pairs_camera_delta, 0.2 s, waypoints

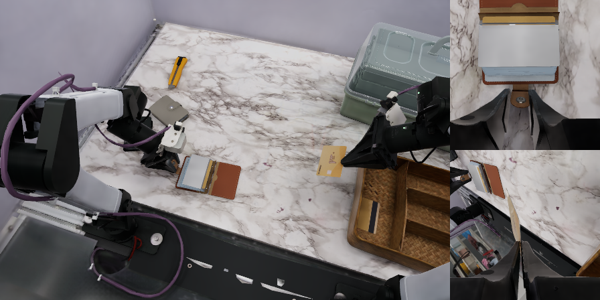R 276 19 653, -64 16 75, 68 57 46, 1. L -133 37 768, 73 50 47, -23 83 -51, 20. Camera 714, -1 -52 -85

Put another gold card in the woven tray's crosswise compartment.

R: position x=+34 y=+10 z=-15 rotation rx=-3.5 ry=+1.8 rz=-1.9 grip=-1 | L: position x=+0 y=+0 z=+0 rotation rx=+0.1 ry=+0.0 rz=-0.1 grip=-8
